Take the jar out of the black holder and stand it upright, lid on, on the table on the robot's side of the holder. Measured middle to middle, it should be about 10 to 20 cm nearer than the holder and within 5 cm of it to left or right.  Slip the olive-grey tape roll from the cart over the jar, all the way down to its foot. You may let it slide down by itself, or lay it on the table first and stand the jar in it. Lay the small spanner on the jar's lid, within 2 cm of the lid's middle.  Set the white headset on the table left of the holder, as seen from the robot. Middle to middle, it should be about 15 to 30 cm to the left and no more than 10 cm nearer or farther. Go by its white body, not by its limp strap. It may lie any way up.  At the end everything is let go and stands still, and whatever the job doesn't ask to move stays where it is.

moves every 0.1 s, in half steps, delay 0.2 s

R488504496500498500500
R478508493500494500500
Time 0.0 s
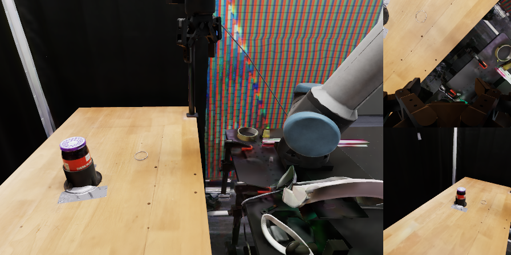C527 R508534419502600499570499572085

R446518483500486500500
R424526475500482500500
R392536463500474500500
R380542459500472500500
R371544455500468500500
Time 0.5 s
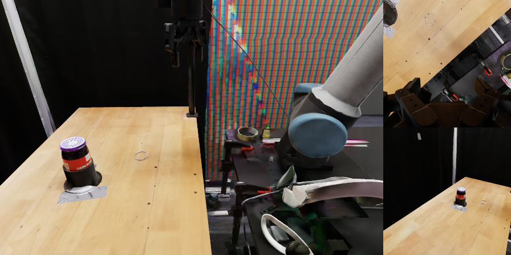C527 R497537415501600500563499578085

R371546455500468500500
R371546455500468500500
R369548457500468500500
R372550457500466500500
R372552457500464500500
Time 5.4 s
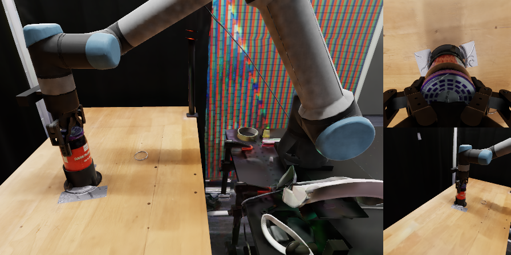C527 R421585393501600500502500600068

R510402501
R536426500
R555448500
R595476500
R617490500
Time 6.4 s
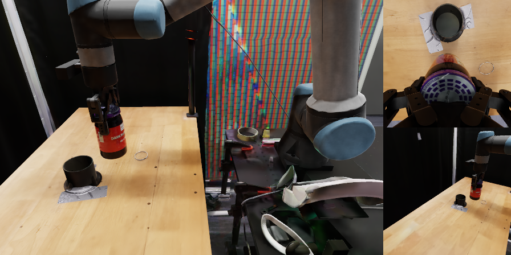C527 R451572392501600500502500600068

R520590501
R503572501
R501556502
R497532502
R498522501
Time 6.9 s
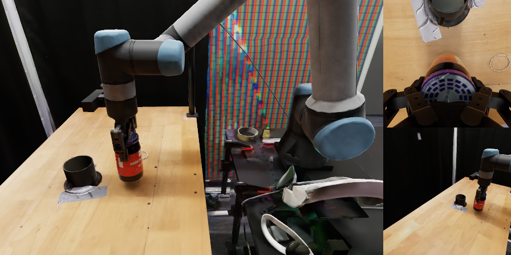C527 R459591392500600500502500600068

R498514501
R499514503
R498508501
hold
hold
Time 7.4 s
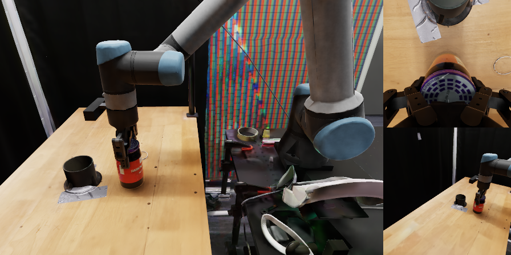C527 R459596392500600500502500600068

hold
R498498501500500500516
R498498501500500500516
R498498501500500500516
R498498501500500500513
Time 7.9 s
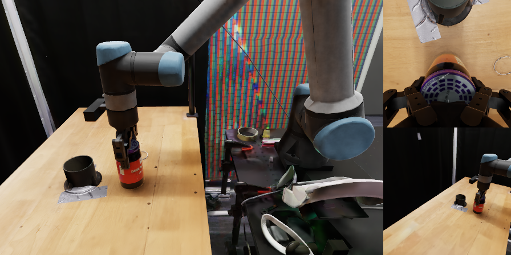C527 R459596392500600500502500600070

R500484500
R500472500
R500436500
R498410501
R504398507
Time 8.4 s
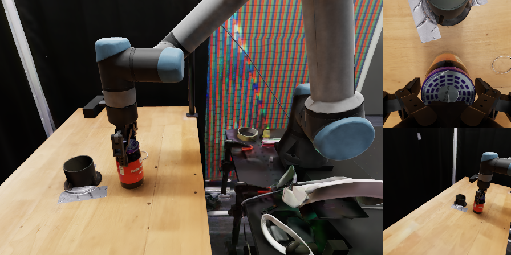C527 R459593392501600500502500600085

R512408511
R532436531498496501500
R547456546498494501500
R575486571500490500500
R591500584500490500500
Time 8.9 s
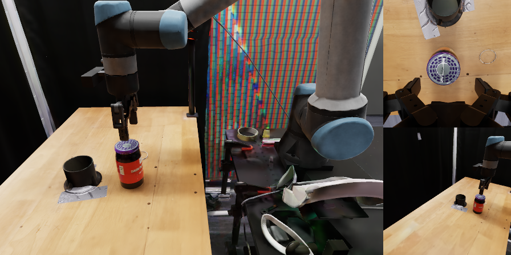C527 R462575395501600500501500600085

R607510598500488500500
R609510601500490500500
R612512602501488502500
R612512602501488502500
R611512600500488500500
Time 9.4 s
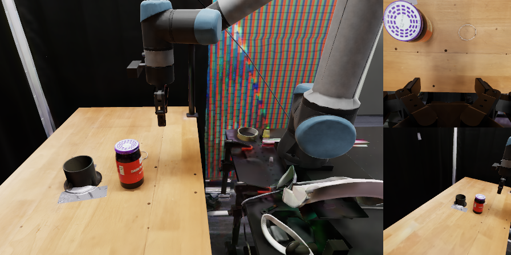C527 R483576415501600500492500600085

R609512601500490500500
R609514601500490500500
R612514602500488500500
R611514600500488500500
R612514599500488500500
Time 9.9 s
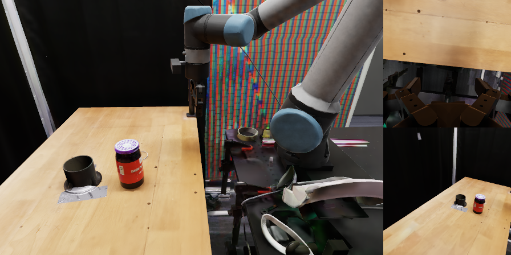C527 R508579439500600500483500599085

R611518597500488500500
R611522597499488498500
R607538595497488499500
R605552591498488501500
R594570577500488500500
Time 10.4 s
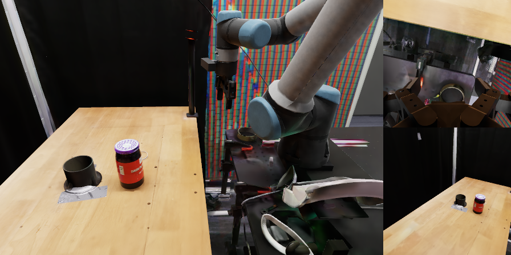C527 R533583462500600500474500597085

R583578565500488500500
R561576546500490500500
R548568533498492501500
R528548517
R518534510
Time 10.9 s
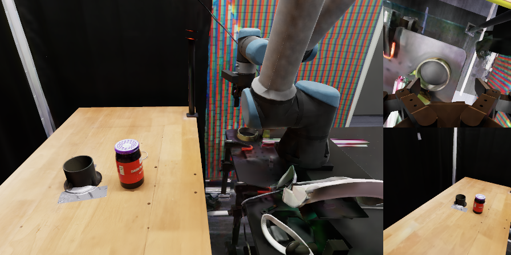C527 R553599479500600501465499594085

R507516503
R503508498
R499502496
R499502496
hold
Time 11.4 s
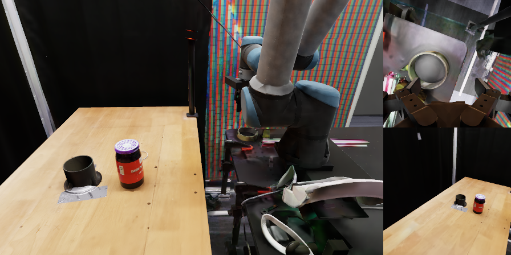C527 R555603481500600500465500594085

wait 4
R499512498500498500460
R499522498500498500460
R499538498500500500460
R499544498500500500460
R499546498500500500472
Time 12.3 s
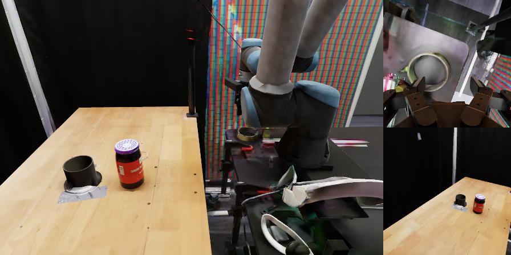C527 R555606480500600500464500593063

R499538498500500500484
R500530500
R500524500
R498514501
R497506499
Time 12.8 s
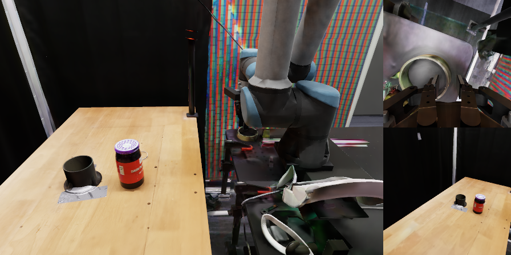C527 R555614480500600500464500593028

hold
hold
hold
R500498500500500500472
R500496500500500500472
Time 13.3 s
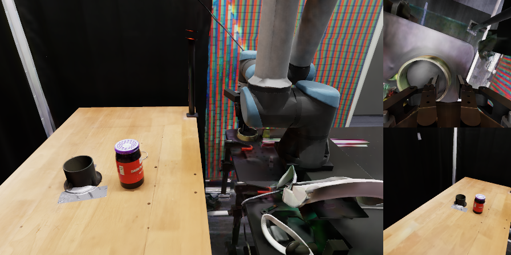C527 R555616480500600500464500593028

R501494502500500500472
R501494502500500500486
R501494502
R499492503
R499494503
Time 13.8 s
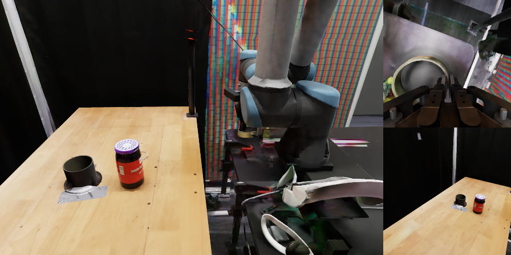C527 R555615480500600500464500593004

R499496503
hold
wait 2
R501484502
R501472502
R498436501
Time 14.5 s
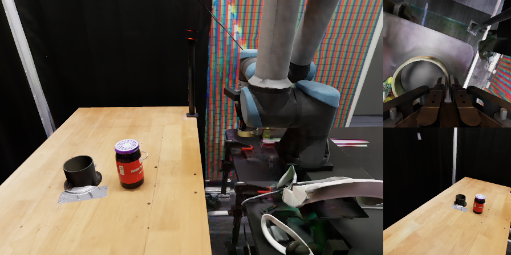C527 R555614480500600500464500593004

R497412499
R481394489
R464398478
R436402456503500501496
R421404444506500501496
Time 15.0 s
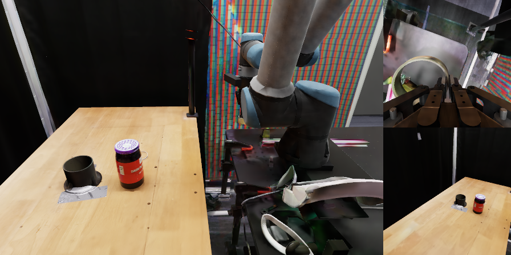C527 R553598478500600499464501593004

R405410431
R401416429506502501496
R395426423
R395434420506502501496
R392446415
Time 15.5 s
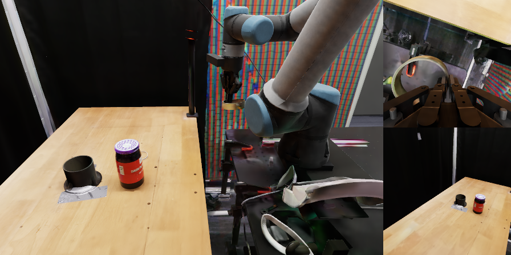C527 R531576462499600503465497594004

R390456412504500502496
R388472408
R387482407503502501496
R387492407504502499496
R386494405
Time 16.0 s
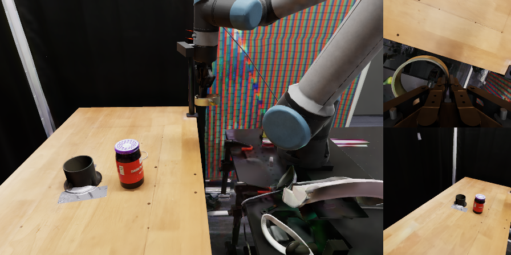C527 R508567444498600505465495594004

R387498407506500501496
R384498406
R384498406504502502496
R384498406
R392504411504502502496
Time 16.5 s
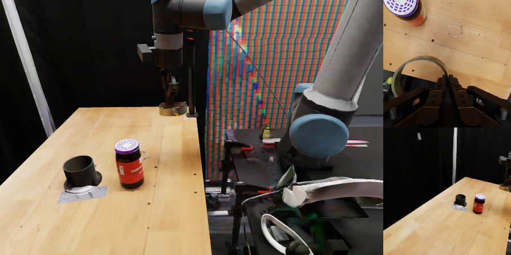C527 R482566423497600508466491594004

R398510416
R420524435504500499496
R434532450
R460532471
R474524481501502502496
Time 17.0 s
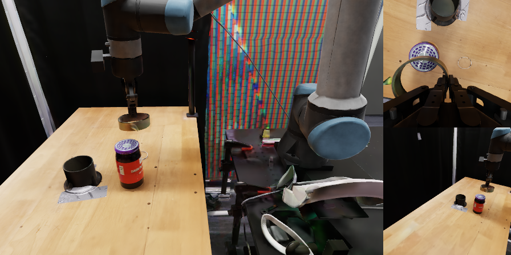C527 R460568404496599510467489594004

R491512494
R496506498
hold
hold
hold
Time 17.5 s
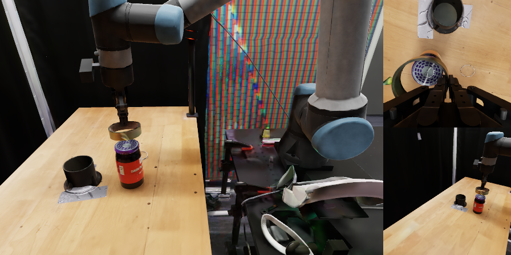C527 R455571401496599511468488594004

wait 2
R500514500
R498526501
R500532500
R500530500
R501528502
R501526502
R503522501
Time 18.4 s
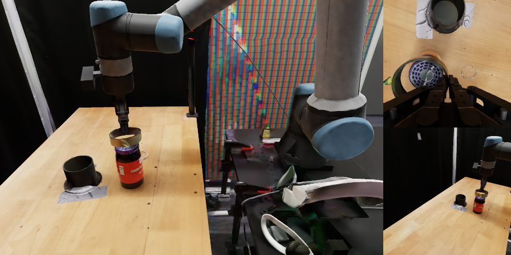C527 R455576401496599511468488594004

R503520501
R501512502
R501506502
hold
hold
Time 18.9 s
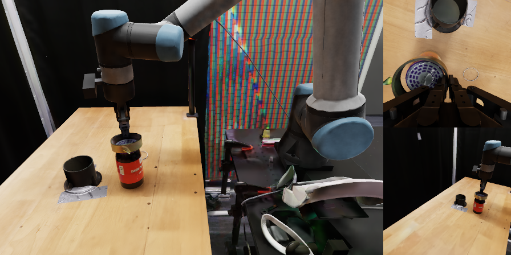C527 R455580401496599511468488594004

R501502502502500499540
R500502500502500499540
R500500500500500500540
R499498498500500500540
R500484500500500500540
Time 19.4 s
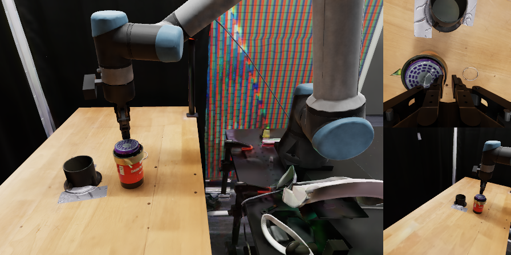C527 R455581401496599512468488594020

R500470500500500500540
R505438497500500500536
R510416493500500500525
R530412483501502502513
R546426472
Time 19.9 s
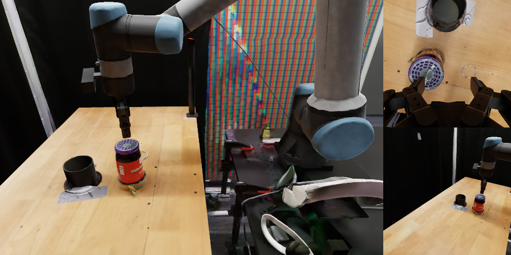C527 R456574401497599512468488594077

R581452452502506503500
R605468441503506501500
R626482430504510502500
R631484429504508502500
R634486427504510502500
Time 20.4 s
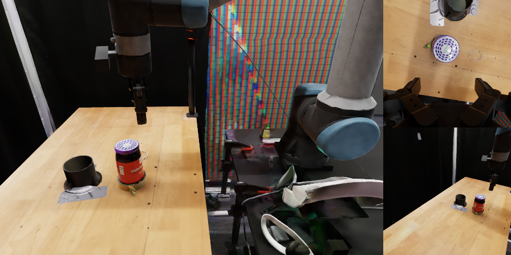C527 R475562390497599513472486595085

R634486427504508499500
R631486426504510499500
R632488428504508502500
R633490430504508502500
R635490429504508502500
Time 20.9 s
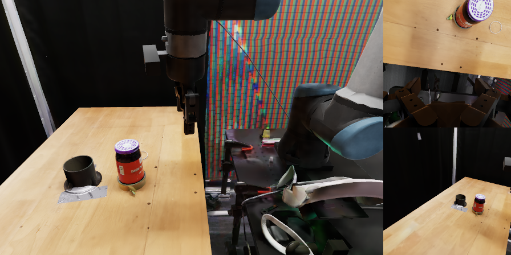C527 R502559375497599517478483596085

R637494432504510499500
R638498436503510501500
R639504443503510501500
R641508446504508502500
R644514449506508501500
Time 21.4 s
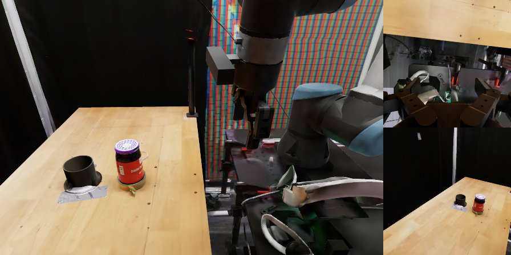C527 R532558360498598520485480597085

R644518454506508501500
R637522461503510501500
R631524467503508501500
R608520475503506501500
R590518480503504501500
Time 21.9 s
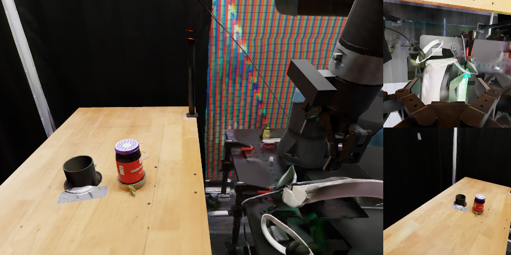C527 R564562349498597523492477597085

R558512486
R539510491500504500500
R517504496
R509502499
hold
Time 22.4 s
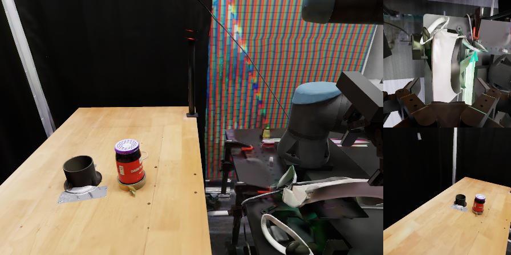C527 R580565345499597524496476597085

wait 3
R502510499507500500500
R503518498514500500500
R505536497527500501500
R507546496534498501500
R504552499532498501500
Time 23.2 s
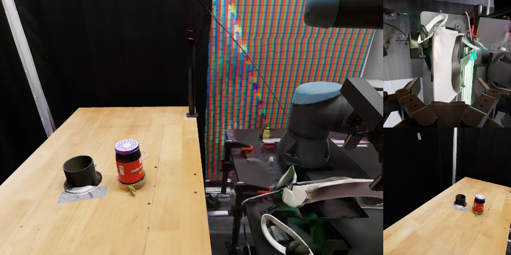C527 R580567345499595530496470595085

R502546503524500501500
R499542510513500501500
R500542512
R499534513
R498528511
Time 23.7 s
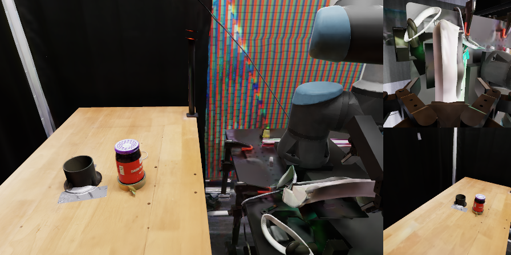C527 R582579346498588548495452588085

R497520509
R498516508
R499508506
R498504504
hold
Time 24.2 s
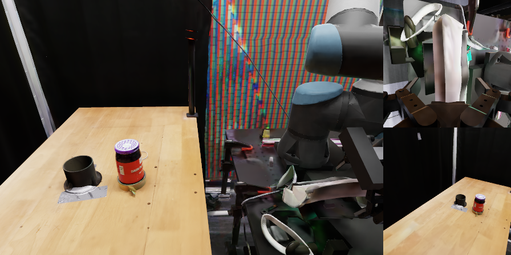C527 R582583348498588548495452588085

hold
R497498499498500501468
R498498497500500500468
R498496497500500500469
R499496496500500500483
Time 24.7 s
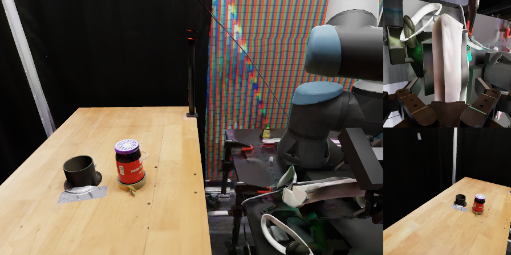C527 R581583348498588547495452588077

R501490497500500500491
R499490496498500501491
R501486497500500500491
R501488497
R501490497
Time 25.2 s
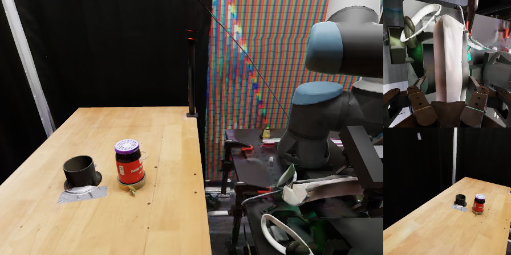C527 R581582348498588548495452588063

R501494497
R501496497
R501496497
hold
R499484498
R500472500
R500448500
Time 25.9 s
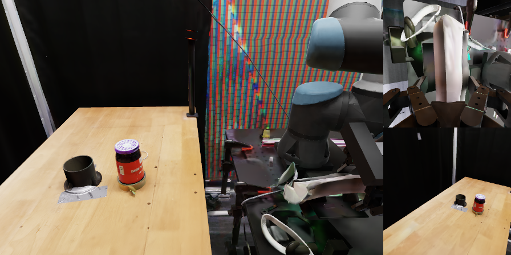C527 R582580347498588548495452588063

R500436500
R499408498
R496392498
R481390496
R466404496
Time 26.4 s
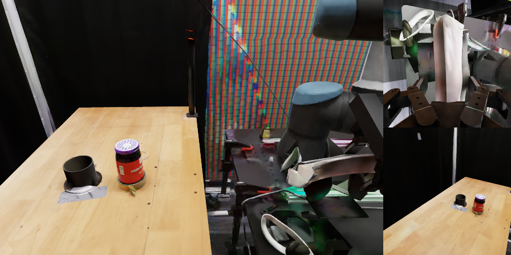C527 R581563347498588548495452588063

R435432495
R413450495
R380478492
R362492490
R349502489
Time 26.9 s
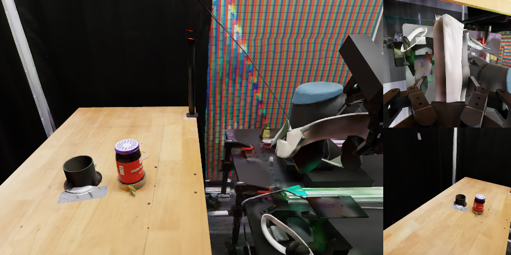C527 R569549346498588547495453588063

R348502490
R349504489
R349506489
R350508486
R349510484
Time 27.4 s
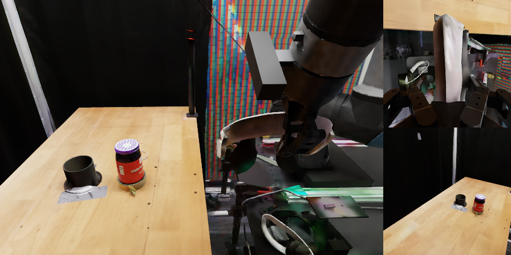C527 R536548344498588547495453588063

R349516481503500501490
R350520479507498500490
R352526477513496501490
R352528475518494502490
R354532471521494503490
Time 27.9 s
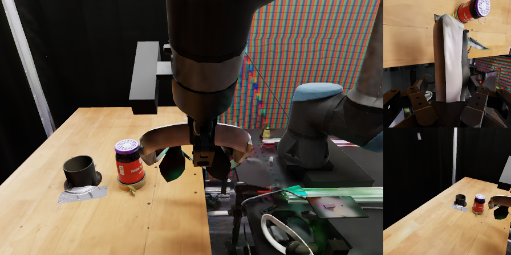C527 R503551339497587549495450587063

R355534468523494502490
R358540469522494500490
R359544470522494500490
R362556475522492500490
R364566481523492502490
